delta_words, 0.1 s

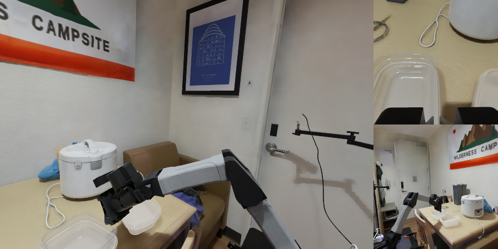R -238 420 461, -73 60 35, 42 -1 91, 7. Camera 520, 1 14 99, 100 -7 0

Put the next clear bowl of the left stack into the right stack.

R right 2 up 75 away 3 tipaway 1 tipleft 2 close 7
